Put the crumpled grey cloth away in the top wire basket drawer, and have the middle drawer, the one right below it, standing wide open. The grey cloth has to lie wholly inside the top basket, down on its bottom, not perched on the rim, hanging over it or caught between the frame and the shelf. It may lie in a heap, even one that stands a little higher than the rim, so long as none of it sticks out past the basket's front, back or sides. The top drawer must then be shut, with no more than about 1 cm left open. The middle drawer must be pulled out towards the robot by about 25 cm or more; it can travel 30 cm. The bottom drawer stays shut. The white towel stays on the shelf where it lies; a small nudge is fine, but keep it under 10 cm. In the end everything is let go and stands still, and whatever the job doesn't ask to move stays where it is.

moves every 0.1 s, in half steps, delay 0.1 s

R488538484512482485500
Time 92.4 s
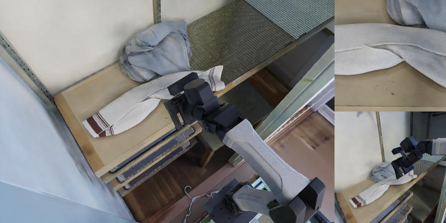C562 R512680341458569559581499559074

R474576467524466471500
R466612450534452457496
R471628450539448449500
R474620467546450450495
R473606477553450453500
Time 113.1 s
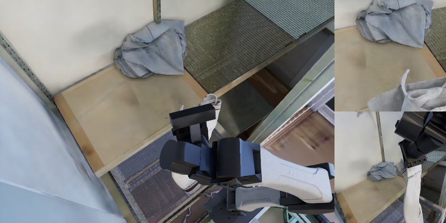C562 R512650310479552583596497526009

hold
hold
hold
hold
hold
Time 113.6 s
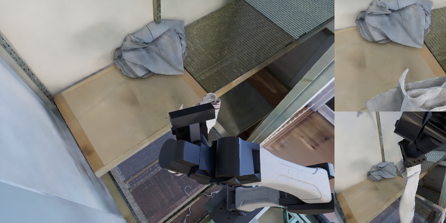C562 R512649310479552583596497526009

hold
hold
hold
hold
hold
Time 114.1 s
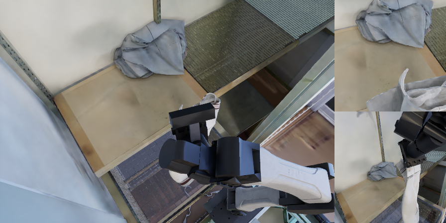C562 R512649310479553582596497526009

hold
hold
hold
hold
hold
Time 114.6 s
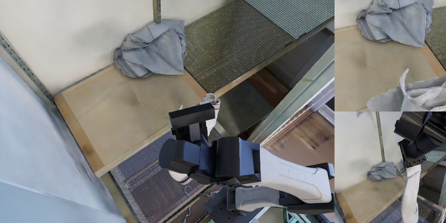C562 R511649310479553582596497527009

hold
hold
hold
hold
hold
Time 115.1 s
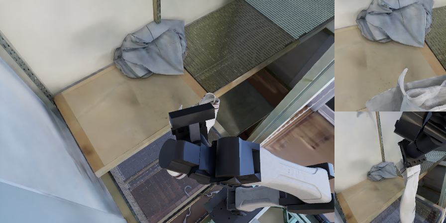C562 R511649310479553582596497527009

hold
hold
hold
hold
hold
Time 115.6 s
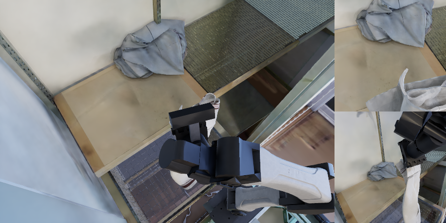C562 R511649310479553582596497527009

hold
hold
hold
hold
hold
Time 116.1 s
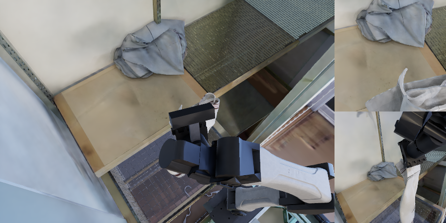C562 R511649310479553582596497527009

hold
hold
hold
hold
hold
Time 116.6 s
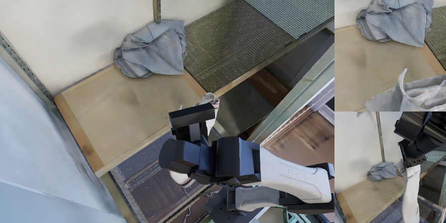C562 R512650310479553582596497527009

hold
hold
hold
hold
hold
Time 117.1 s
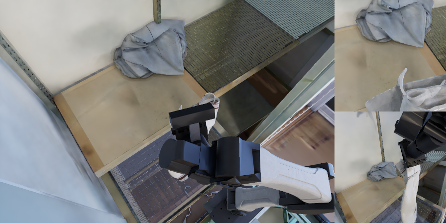C562 R512650310479553582596497527009

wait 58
R496460500517498504491
R491420501531496509491
R490386504545496512491
R493374507552500512491
R493372511555504513491
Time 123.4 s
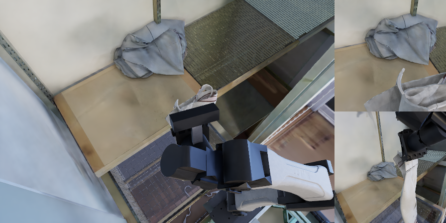C562 R509636309472538588595499531009

R489370512557504512491
R484368512555504513491
R482362509553504516491
R481358507548504517491
R474352504542502518491
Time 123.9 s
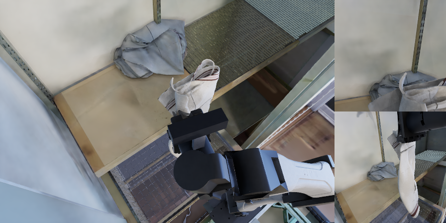C562 R505615311469506595595495532009

R463346502541500519491
R457344499542498518491
R453344496544496517491
R450348496545492515491
R456346494546490516491
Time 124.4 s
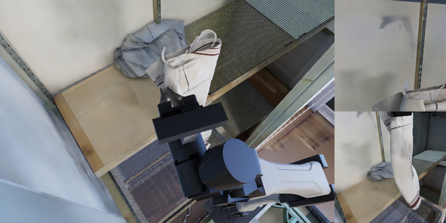C562 R497594312471486595596496529009

R468348494544488517491
R472362494541490517491
R472380496538490512491
R471414495534492505491
R470440493528492499491
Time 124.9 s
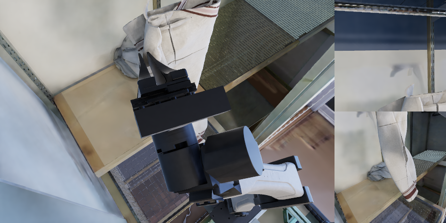C562 R490568312471463588595502532009

R474464493521494496491
R480478491516494495491
R486486492513496494491
R487488494511496495491
R487490494511496495491
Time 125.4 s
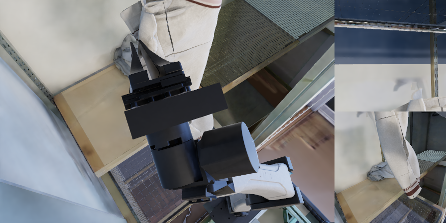C562 R489565312470459586594500533009

R487490494510494496491
R490492495508496497491
R491496496505496497491
R493498497
R494502499
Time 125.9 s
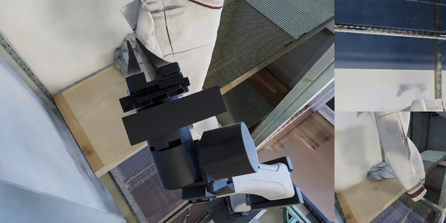C562 R487563311468456584594497535009

hold
hold
hold
hold
hold
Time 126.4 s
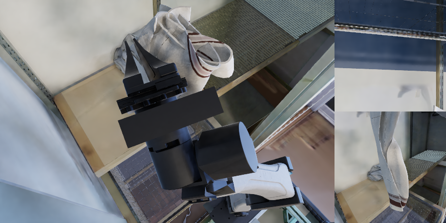C562 R487563311467455583593496535009

hold
hold
hold
hold
hold
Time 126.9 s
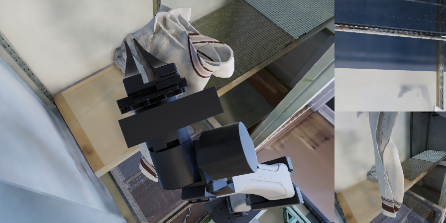C562 R487563311467455583593496535009

hold
hold
hold
hold
hold
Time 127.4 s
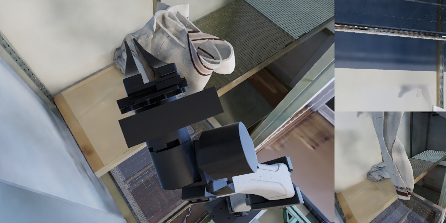C562 R487563311467455583593496535009

hold
hold
hold
hold
hold
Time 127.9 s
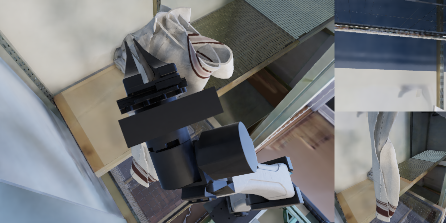C562 R487563311467455583593496535009

hold
hold
hold
hold
hold
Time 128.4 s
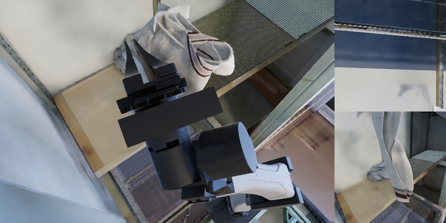C562 R487563311467456583594496535009

hold
hold
hold
hold
hold
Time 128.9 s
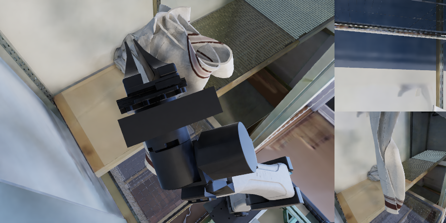C562 R487563311467456583594496535009

hold
hold
hold
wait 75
R476502515503500501491
R453506530504498502491
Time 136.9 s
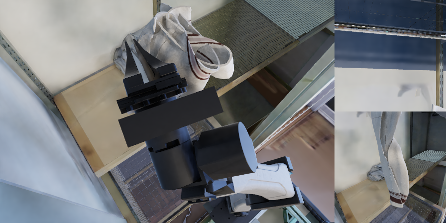C562 R487563311467456583594497535009

R428508540507496503491
R408512539509490499491
R396514534511486498491
R401510534510486501492
R408506534509486504492
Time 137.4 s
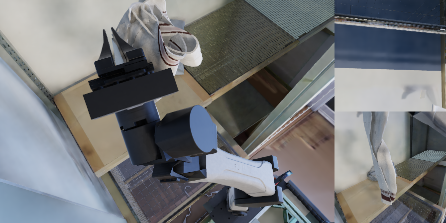C562 R474566321468453582594497535009

R414504535509486504492
R416508536509486504492
R417512538511484503492
R417520538511480503492
R416526539511478503492
